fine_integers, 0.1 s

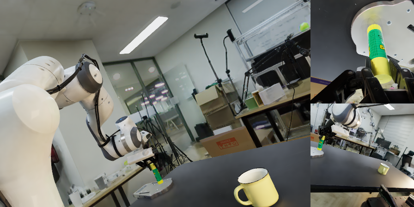R 662 470 141, 38 29 -88, -56 83 4, 30. Camera -68 -471 378, 71 70 6, 65 -62 -43
66162,46987,14102,-7758,25519,2455,2964

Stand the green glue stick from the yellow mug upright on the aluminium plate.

66980,47765,13198,-8052,25312,2035,10
